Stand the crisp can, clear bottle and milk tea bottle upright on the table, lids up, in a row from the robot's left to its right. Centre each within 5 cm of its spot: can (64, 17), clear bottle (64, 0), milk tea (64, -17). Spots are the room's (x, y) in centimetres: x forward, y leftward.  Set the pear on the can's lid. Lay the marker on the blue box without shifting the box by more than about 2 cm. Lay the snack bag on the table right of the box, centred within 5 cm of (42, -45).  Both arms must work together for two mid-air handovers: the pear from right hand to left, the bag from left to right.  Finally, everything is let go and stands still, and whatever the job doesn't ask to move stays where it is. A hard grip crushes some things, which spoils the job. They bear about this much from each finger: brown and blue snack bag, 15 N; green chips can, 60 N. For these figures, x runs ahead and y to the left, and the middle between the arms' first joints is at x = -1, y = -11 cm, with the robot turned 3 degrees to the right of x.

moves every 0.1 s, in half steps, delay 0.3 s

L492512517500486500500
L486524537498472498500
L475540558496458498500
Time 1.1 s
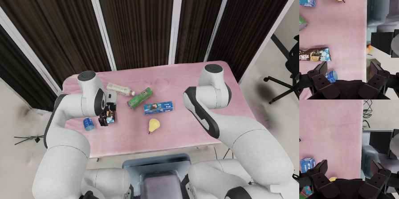C556 R564717368502600495510495401085e572628253 L441714362501600498504498400085e446629245

L472552571494450495500
L471560581493446495500
L472562585493442495500
L472562587491442495500
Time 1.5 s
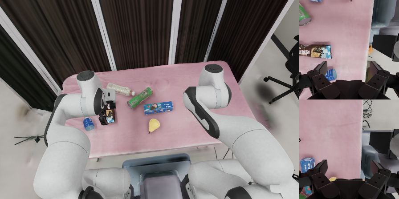C556 R564717368502600495510495401085e572628253 L439716366502600500516499401085e447627249

L474560590491442495500
L474560590493442495500
L474560590493442495500
L472560589493442495500
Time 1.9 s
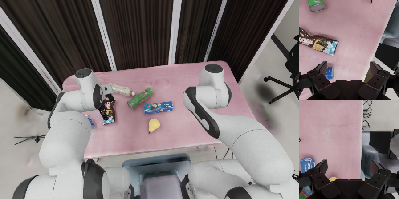C556 R564717368502600495510495401085e572628253 L433725377504600498546496411085e447622265

L472560589493442495500
L472560589495442493500
L474562590495442493500
L474562590495442493500
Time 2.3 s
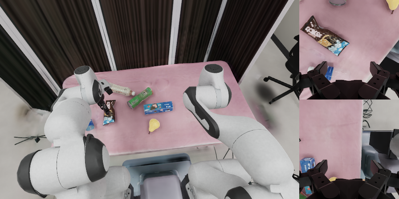C556 R564717368502600495510495401085e572628253 L429732388506600498568494427085e445621281

L472564589494442495500
L472564589494442495500
L472566589494440495500
L472570587495440493500
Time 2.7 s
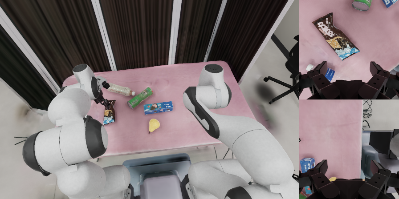C556 R564717368502600495510495401085e572628253 L425738397509600498584491446085e442622294

L472570583495442493500
L479556564494458495500
L484556553496462496500
L489552545496466498500
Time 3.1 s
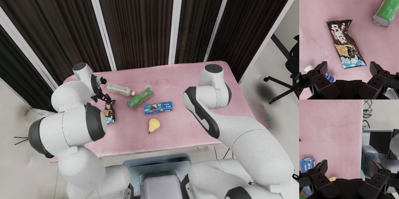C556 R564717368502600495510495401085e572628253 L421746408511599499595489472085e439625306

L491550539498466498500
L492546533498470498500
L495544528498478498500
L498540520498486498500
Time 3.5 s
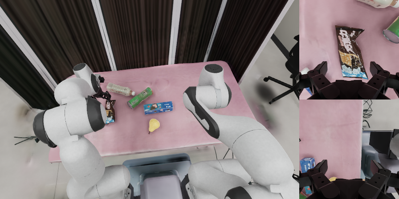C556 R564717368502600495510495401085e572628253 L419752414513599500599487490085e437629315

L500536516500490498500
L502534514500492498500
L503532512500492498500
L503532512500492500500
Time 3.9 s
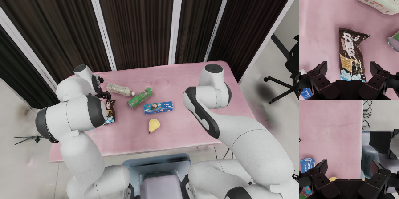C556 R564717368502600495510495401085e572628253 L418757417513599500599487499085e436631319

L503528512500492500500
L503522510500494500500
L505516511
L505514511
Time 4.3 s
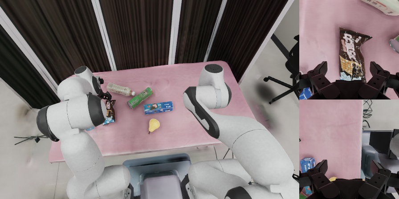C556 R564717368502600495510495401085e572628253 L418760417514599500599486501085e436632321

L505512511
L505512511
L503512508
L501510506
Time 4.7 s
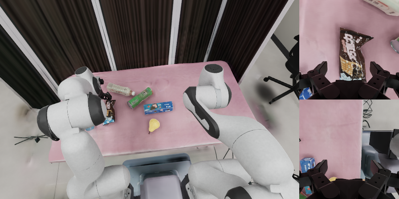C556 R564717368502600495510495401085e572628253 L418761417514599500599486502085e436633322

L498506504
hold
hold
hold
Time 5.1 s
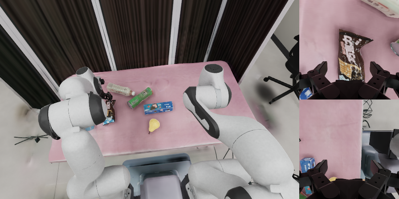C556 R564717368502600495510495401085e572628253 L419763418514599500599486504085e436634323

L502496498
L502498498
L502498496
L500498496
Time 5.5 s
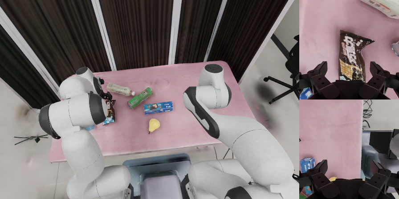C556 R564717368502600495510495401085e572628253 L419763419514599501599486504085e436634324

L500498496
L500498496
L500498496
L513502493507498511500
L525508491516498522500
L530524487519498528500
L533534478519498530500
L520554480514498522500
L506566485509500513500
L495554489503500508500
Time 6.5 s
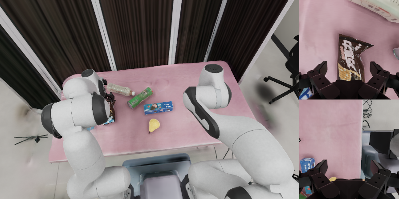C556 R564717368502600495510495401085e572628253 L421765420505600508600495505085e438634324

L486552496501502506500
L490550503
L493550505
L495550507
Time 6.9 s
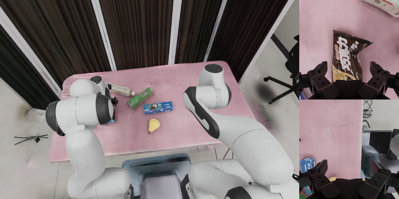C556 R564717368502600495510495401085e572628253 L424774418499599512600500506085e440635326

L495538507
L497536506
L500530504
L500530504
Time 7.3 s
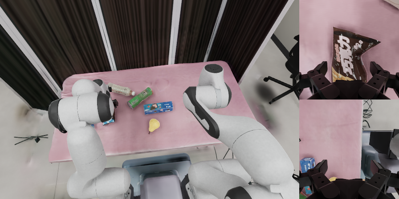C556 R564717368502600495510495401085e572628253 L423780418498599512600501506085e440638330

L502524504
L502522498
L505518494
L505518491
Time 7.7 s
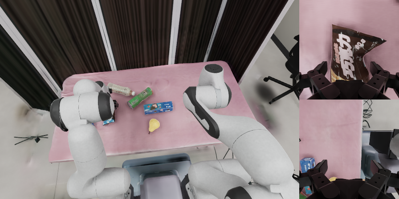C556 R564717368502600495510495401085e572628253 L423782417498599512600501506085e440639332

L508518487
L507516489
L507512491
L507510495
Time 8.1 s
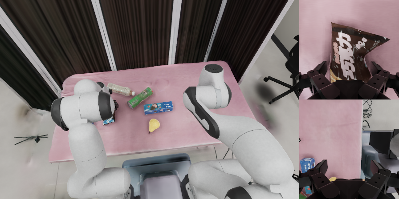C556 R564717368502600495510495401085e572628253 L423784417498599512600502506085e440640332

L506508497
L506508497
L506508497
L504508496
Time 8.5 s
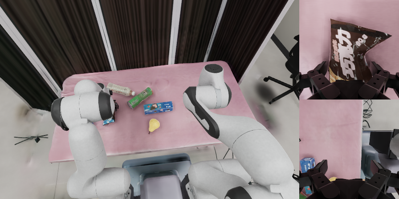C556 R564717368502600495510495401085e572628253 L423785416497599512600502506085e440640333

L502506498
hold
hold
hold
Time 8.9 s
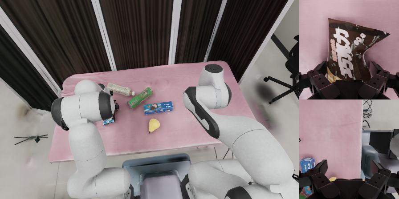C556 R564717368502600495510495401085e572628253 L424786415497599512600502505085e440640333

hold
hold
hold
hold
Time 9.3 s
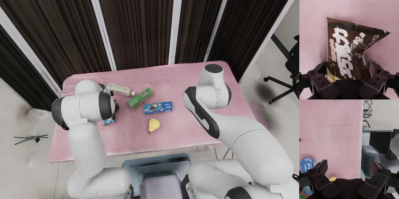C556 R564717368502600495510495401085e572628253 L424786415497599512600502504085e440640333

hold
hold
hold
L500498500500498500489
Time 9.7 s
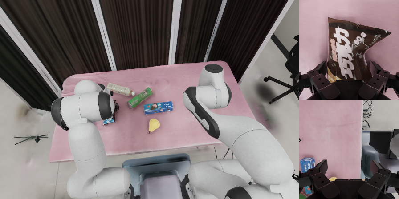C556 R564717368502600495510495401085e572628253 L424786415497599512600502504085e440640333

L500498500500498500489
L498498500500500500492
L496502498
L496502498
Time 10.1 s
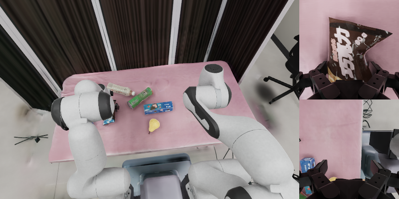C556 R564717368502600495510495401085e572628253 L424786416498599513600502505074e440640333

L496502498
L496502498
L496502498
L496502498
L496502498
R487506505493510509485 L496494498
R473512509488522519485 L496484498
R460518514481532528488 L496472498
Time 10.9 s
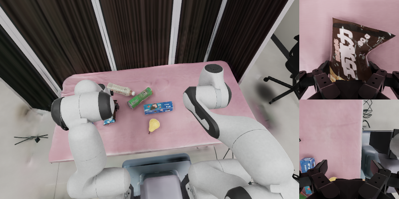C556 R564717368502600495510495401085e572628254 L424786416498599513600502505074e440640333

R456520519476538532500 L496460498
R455522521472540533500 L500438498
R453522523472540533500 L505416494
R453522523472540533500 L515396494
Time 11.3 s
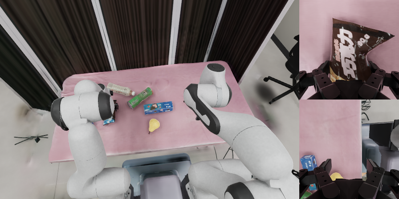C556 R560718369490599491499491400070e573626258 L423785416497599513600502506074e440639332

R451520521472540535500 L521382490
R449518520470540535500 L536380484
R449518520470540535500 L549384479
R449518520472538533500 L567396474
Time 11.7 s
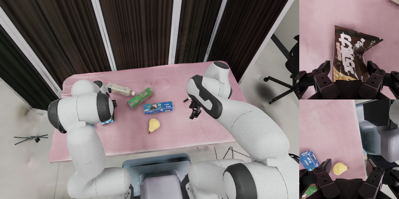C556 R553722372471594484483478404070e573623268 L422775417497599514600503505074e440636327

R447518520472538533500 L580408469
R447518520472538533500 L592424466496498500500
R447516520472538535500 L599436465
R449516522472538535500 L605448464
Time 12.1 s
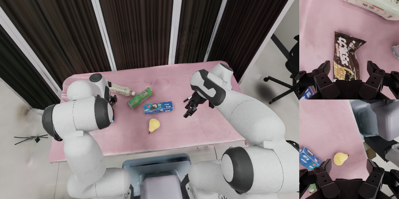C556 R547724374454587481471465411070e573622275 L426763418497599514600503505074e442630318

R449516522472538535500 L607454464
R449518520472538533500 L609458464
R450518518472538533500 L609460464
R448518516472538535500 L607460464496498498500
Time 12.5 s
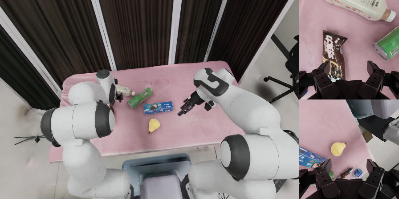C556 R539727378434573483462448424070e574621284 L440755416497599514600503505074e445627311

R448520512472538535500 L605460464
R449520510472538535500 L603460463
R449518510472538535500 L603458463
R449516508472538535500 L603458463498498502500
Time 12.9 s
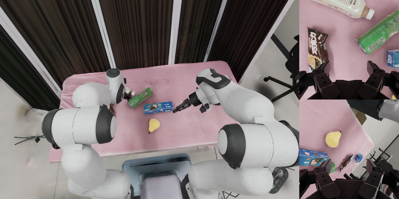C556 R533729381421561489459435436070e574621290 L453752414497599514600502505074e447626308

R449516508474538535500 L603458463
R451514508474536533500 L601460465
R457512507476532532500 L592462468
R465510504481526526500 L573464474
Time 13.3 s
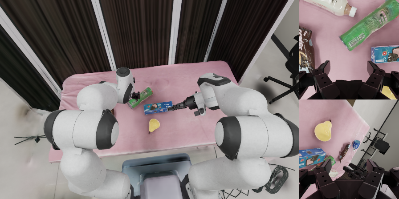C556 R525731384410543501461420455070e573621297 L469748411498599514600502506074e450625305

R467508504481524524500 L561466479
R470506503483522522500 L550470484
R472504501486520520500 L546472483
R474504499486518519500 L542474485
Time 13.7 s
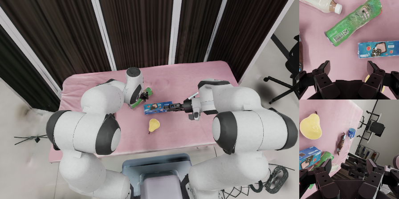C556 R519733386406531511467411468070e572622301 L480745408498599514600501506074e451624302

R480504498490512513500 L534476484
R480504498490512513500 L528476485
R480502498490512513500 L526478487
R476502499490514515500 L526478487
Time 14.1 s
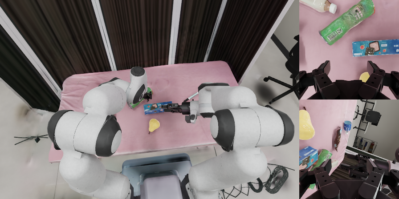C556 R516733387405525518472407476070e572622303 L485744408498599514600501506074e452624302

R474504497488514515500 L526478485
R476504497488512515500 L526478485
R481504494491508511500 L522480484
R487504494493506507500 L520480486
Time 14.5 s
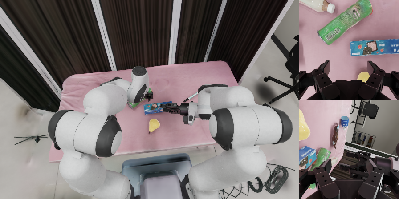C556 R514733388405520524475405481070e571623305 L486743408498599514600501506074e452624302

R491502495495504506500 L518482486
R493500493497502506500 L516482488
R493500493 L516482488
R493500493 L516482488
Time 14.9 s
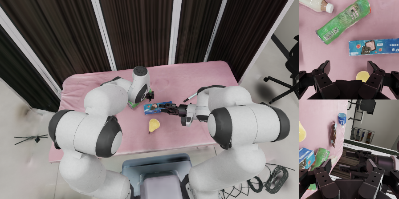C556 R513734388405518526478404484070e570623306 L487743407498599514600501506074e453624302

R495502493 L513482489
R496502496 L509486491
L503492494
hold
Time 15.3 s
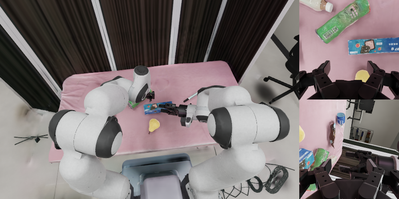C556 R512734388405516526479403485070e570623306 L489742406497599513600502506074e453624301

L496502500
L496504500
L498504500
L498504500
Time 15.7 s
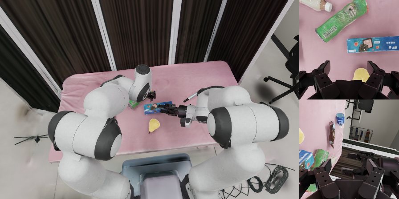C556 R512734388405516526480403486070e570623306 L490740406497599513600502506074e453624300

L498504500
L498504500
L498504500
L498504500
L498504500
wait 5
L475504507500498498500
L450508512498500496500
L424512515497500494511
L410512516497504492511
L408514516495504489508
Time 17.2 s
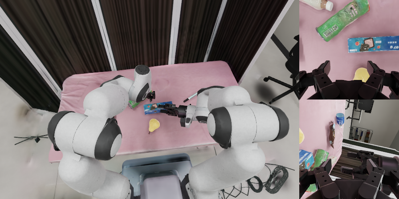C556 R512734388405516526480403485070e570623306 L487741406496599512600503508074e452624300

L440510511497506490500
L444510512499506490500
L444510514499506488500
L432512516497506488500
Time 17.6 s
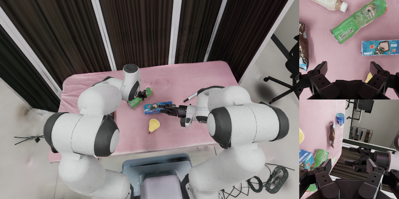C556 R512734388405516526480403485070e570623306 L473742408497600509600502508085e450624301

L446512514499506490500
L442514517499506490500
L439514519499506490500
L431516522497506490500
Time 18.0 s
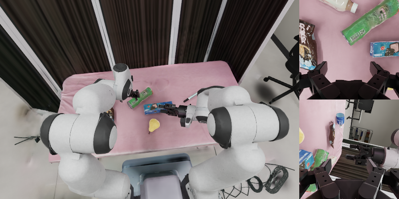C556 R512734388405516526480403485070e570623306 L461744409501600508600499508085e448624302

L447512522499506490500
L443512526499506490500
L438512529497506490500
L428512532497506490500
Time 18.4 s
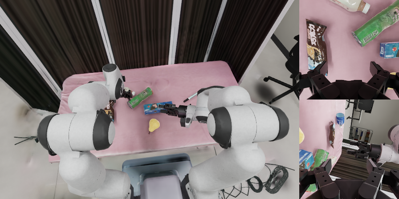C556 R512734388405516526480403485070e570623306 L450745410503600506600497507085e446624303

L444510528497506490500
L443512526495506489500
L441512525493506489500
L430514528493506487500
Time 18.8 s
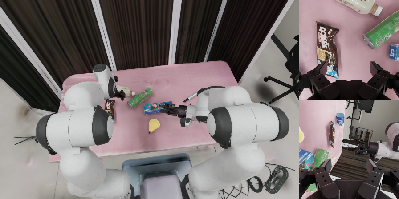C556 R512734388405516526480403485070e570623306 L438747412505600506600494506085e444625306

L447510526495506489500
L449522526495506489500
L459528525495506489500
L465532524495506489500
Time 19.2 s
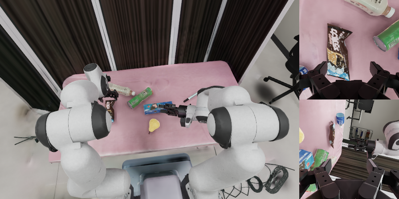C556 R512734388405516526480403485070e570623306 L428749413508600504599492506085e442627310

L467532524495506489500
L473528523495506489500
L486516520497506490500
L498516520499506492500
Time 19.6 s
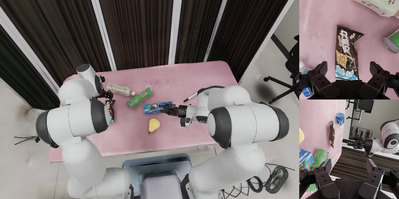C556 R512734388405516526480403485070e570623306 L421752414509600502599491506085e440628314

L506516517499506492500
L510518515499504492500
L510520515501504492500
L510520517501504492500
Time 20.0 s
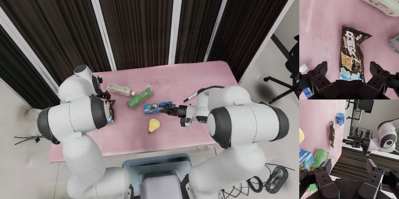C556 R512734388405516526480403485070e570623306 L417756415511599501599489505085e439630318

L510520519501504494500
L508516521503504494500
L508512521503504494500
L507508523505504494500
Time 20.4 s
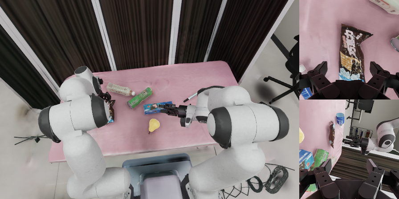C556 R512734388405516526480403485070e570623306 L418759414512599499599488505085e439631320

L507504523505504494500
L507502523505504494500
L508502521505504494500
L508502521505504494500
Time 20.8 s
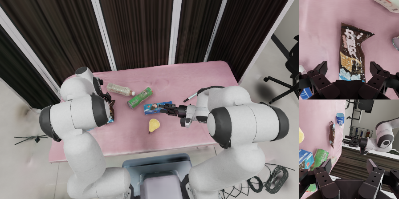C556 R512734388405516526480403485070e570623306 L418760414512599499599488505085e438632321

L508504519504502496500
L505504513
L503502508
hold
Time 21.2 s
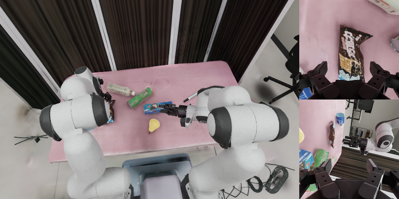C556 R512734388405516526480403485070e570623306 L418760416514599500599486504085e438632321

hold
hold
hold
hold
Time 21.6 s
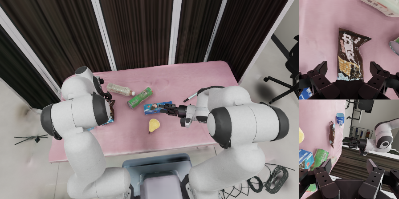C556 R512734388405516526480403485070e570623306 L419760417514599501599486503085e438633322

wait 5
L504520500500502500500
L506542505
L509572507
L511594507498504500500
L507580505
L506572505
L503560506
